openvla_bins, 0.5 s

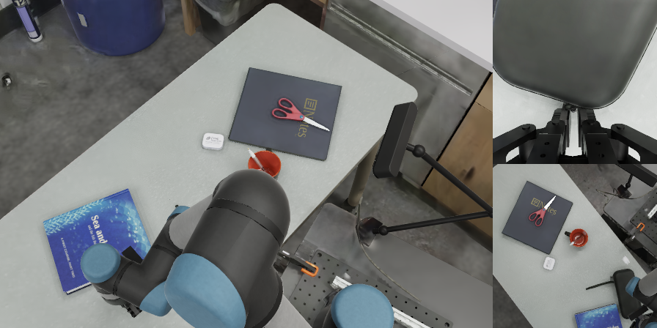R -287 336 1280, 0 51 86, 68 63 -37, 7. Camera 1304, 0 -51 -86

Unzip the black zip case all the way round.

127 125 130 129 134 140 1
